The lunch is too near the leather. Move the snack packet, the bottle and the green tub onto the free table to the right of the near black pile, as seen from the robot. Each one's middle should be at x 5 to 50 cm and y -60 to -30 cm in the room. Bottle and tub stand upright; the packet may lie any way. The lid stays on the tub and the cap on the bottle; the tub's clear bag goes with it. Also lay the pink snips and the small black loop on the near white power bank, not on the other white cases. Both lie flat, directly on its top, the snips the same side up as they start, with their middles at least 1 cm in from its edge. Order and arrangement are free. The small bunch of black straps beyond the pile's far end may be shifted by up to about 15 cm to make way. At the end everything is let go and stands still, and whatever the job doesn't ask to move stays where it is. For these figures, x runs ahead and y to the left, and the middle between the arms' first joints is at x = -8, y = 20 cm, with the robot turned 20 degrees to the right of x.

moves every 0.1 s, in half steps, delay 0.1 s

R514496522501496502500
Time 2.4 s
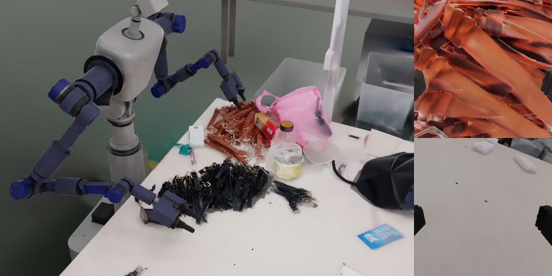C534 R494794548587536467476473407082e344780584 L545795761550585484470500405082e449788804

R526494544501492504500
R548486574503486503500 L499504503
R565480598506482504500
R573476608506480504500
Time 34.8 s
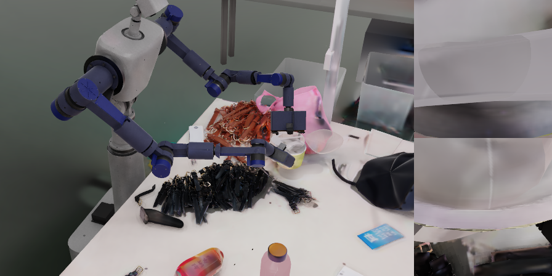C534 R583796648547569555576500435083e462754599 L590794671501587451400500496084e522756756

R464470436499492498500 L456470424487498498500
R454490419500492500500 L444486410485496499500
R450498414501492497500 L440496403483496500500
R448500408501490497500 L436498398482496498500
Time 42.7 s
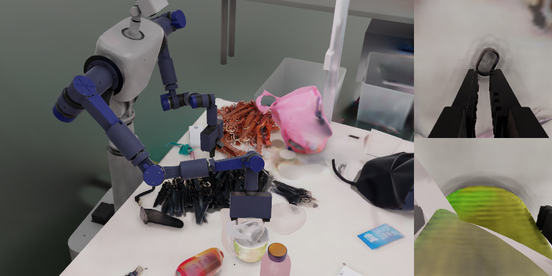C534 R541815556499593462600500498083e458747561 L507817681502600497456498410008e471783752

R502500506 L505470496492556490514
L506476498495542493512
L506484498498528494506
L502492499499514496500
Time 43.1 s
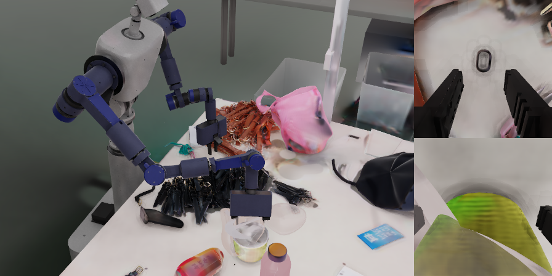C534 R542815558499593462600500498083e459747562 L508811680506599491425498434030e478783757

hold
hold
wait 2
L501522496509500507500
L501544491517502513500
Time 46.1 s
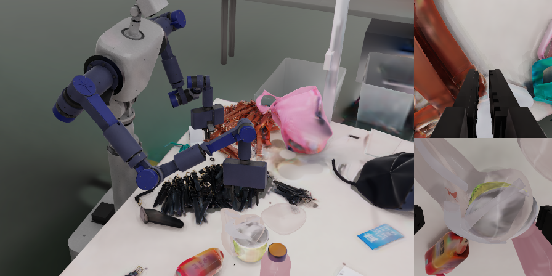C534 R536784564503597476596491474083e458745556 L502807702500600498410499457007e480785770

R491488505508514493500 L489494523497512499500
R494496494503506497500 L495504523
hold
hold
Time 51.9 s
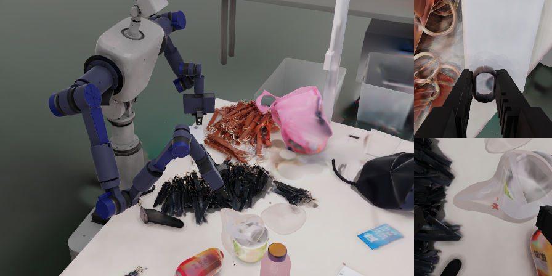C534 R515767567545589512527500404083e430771556 L491807735499600500400499490015e484782806

L497548516
L498540507
L499526504
L501512502500500500514
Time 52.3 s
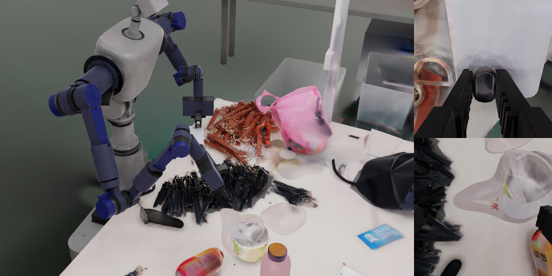C534 R515767567545589512527500404083e430771556 L490814740499600499400499495015e483778818

L500504500500500500513
L500500500500500500507
hold
hold
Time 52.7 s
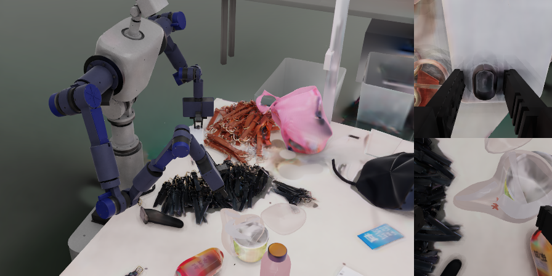C534 R515767567545589512527500404083e430771556 L490815740499600499400499495027e483778818

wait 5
L499474498
L501450496
L500454464497498499500
L495470438
L492486401494496500506e536512400
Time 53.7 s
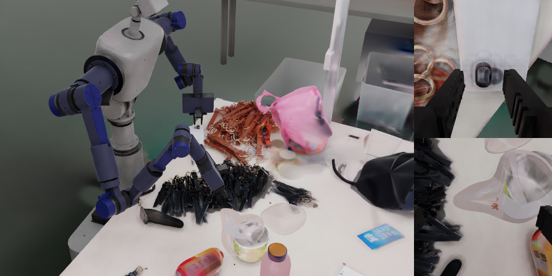C534 R515767567545589512527500404083e430771556 L490808736500600499400500494027e485780809

L491498374491494499506e537506391
L492502365493496498507
L491502363493496498500
L490502365491496499506
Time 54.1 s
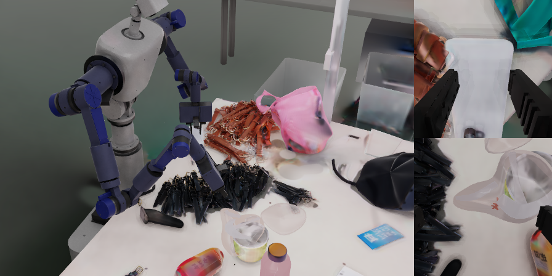C534 R515767567545589512527500404083e430771556 L488807714500600496400499491035e490782789

L489502374491496499500
L491500405494496500500
L495498438
L497500469e510490475
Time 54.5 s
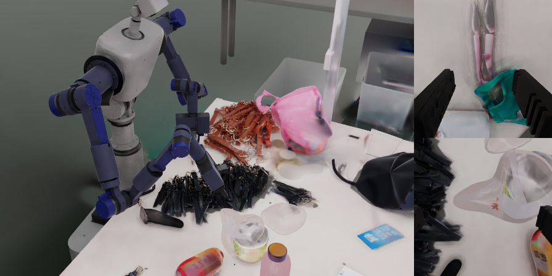C534 R515767567545589512527500404083e430771556 L485808687500600490401499488040e491781769

L498498490e511494494
hold
hold
hold
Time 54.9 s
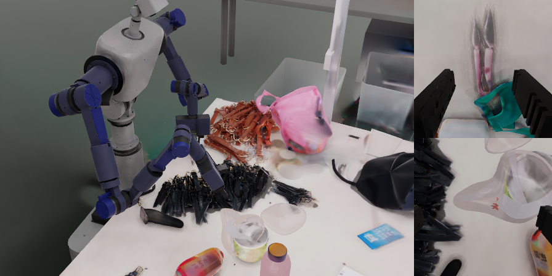C534 R515767567545589512527500404083e430771556 L485808684500599490401499488040e492780766

L499526498509498501500
L498554494520498501500
L498560494515500501500
L499556496506500500500
L498540501
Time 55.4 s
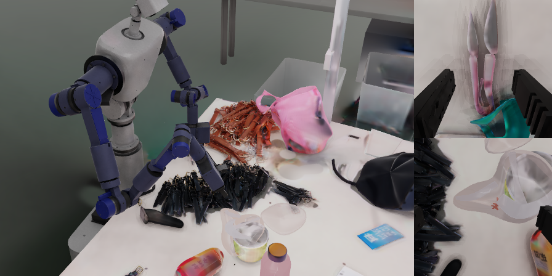C534 R515767567545589512527500404083e430771556 L485818683500600499401500486040e491780763

L499526503
L501512502500502500469
L501504502501500502469
L500500500500500500481
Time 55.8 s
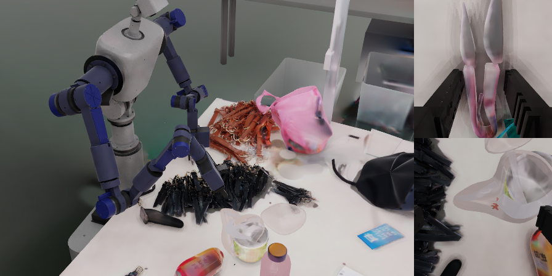C534 R515767567545589512527500404083e430771556 L485822684500600500401500487025e491780765

L500500500500500500489
L500500500500500500490
L500500500500500500489
hold
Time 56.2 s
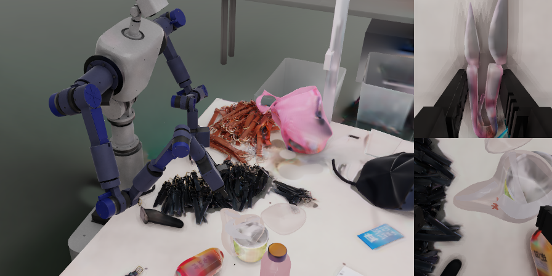C534 R515767567545589512527500404083e430771556 L485822684500600500401500487021e491780765

hold
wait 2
L503490484
L504482469
L502454476
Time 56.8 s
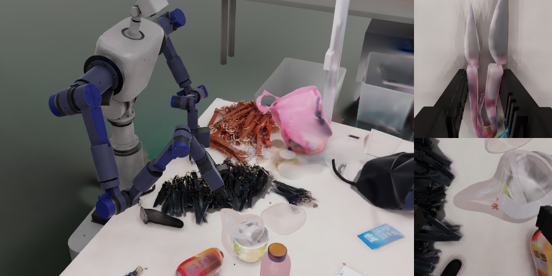C534 R515767567545589512527500404083e430771556 L485821682500600500401500487021e491780763

L501430491
L500434519
L503448544500504500490
L505474585500506500490
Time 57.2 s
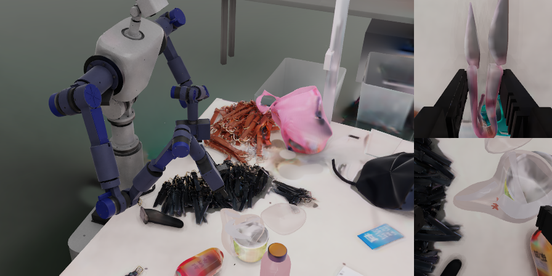C534 R515767567545589512527500404083e430771556 L486809683500600500401500488021e493778760

L508492616500506500490
L508500629502506499490e522506620
L508500633500506500490e524498632
L508502610500506500490
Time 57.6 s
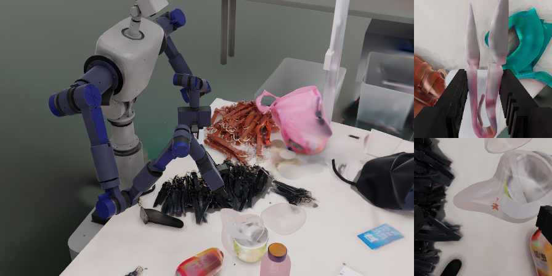C534 R515767567545589512527500404083e430771556 L487806703500600499400500492021e495780776

L507506589502504499490
L504528552
L501548521e506488553
L498540507e510488533
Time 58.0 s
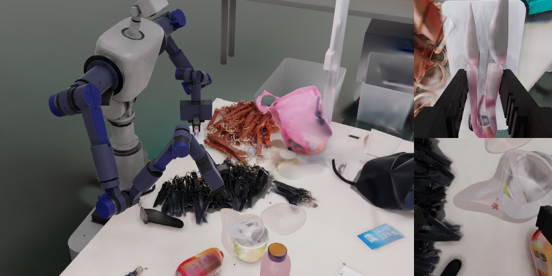C534 R515767567545589512527500404083e430771556 L488809721500600500400500495021e495779796

L499524504
L500512500500502500514
L500504500500502500514
L500500500500500500508
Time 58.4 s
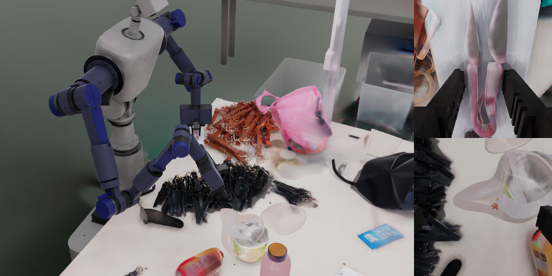C534 R515767567545589513527500404083e430771556 L488815722500600500400500495026e497778801

hold
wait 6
L500478500
L500454500
L512430509496490499506
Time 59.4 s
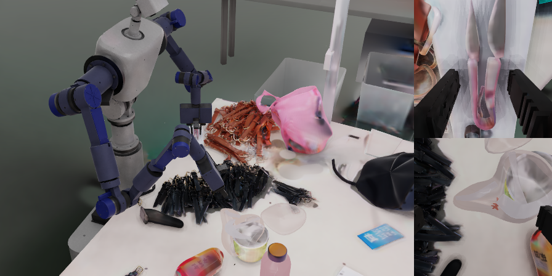C534 R515767567545589513527500404083e430771556 L488812723500600500400500496034e497778800

L524410519489480498506
L544414539478464493522e519480548
L559428557473450491520e509472595
L565436562473448491525
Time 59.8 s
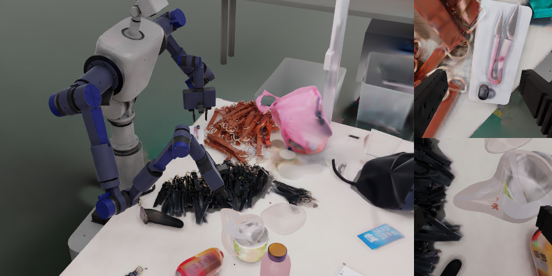C534 R515767567545589513527500404083e430771556 L495795728504599489403501475054e499776804

L562440561473448491516
L545458548480462492514
L529472532488476496507
L512488515495488498500
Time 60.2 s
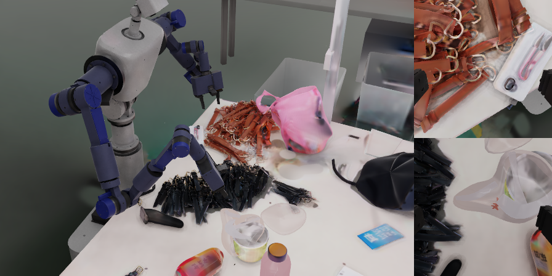C534 R515767567545589513527500404083e430771556 L506783739517596475417500445080e495772821

L504498505e504492511
Le507492508
hold
hold
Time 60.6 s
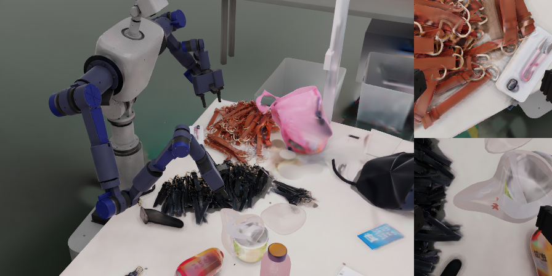C534 R515767567545589513527500404083e430771556 L507783740518595475419500442081e494771824

hold
hold
hold
hold
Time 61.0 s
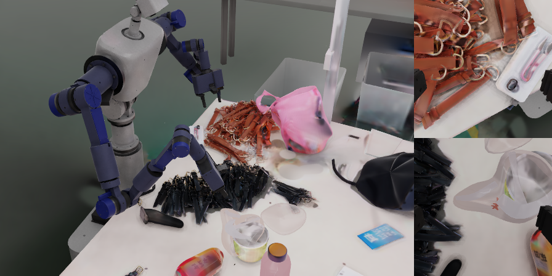C534 R515767567545589513527500404083e430771556 L507783740518595475419500442081e494771824

hold
hold
hold
hold
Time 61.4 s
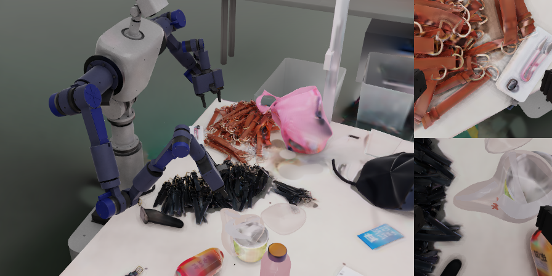C534 R515767567545589513527500404083e430771556 L507783740518595475419500442081e494771824

hold
hold
hold
hold
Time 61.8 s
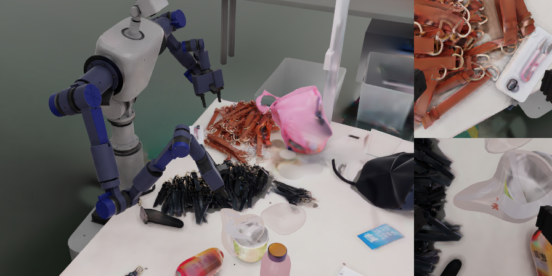C534 R515767567545589513527500404083e430771556 L507783740518595475419500442081e494771824

done
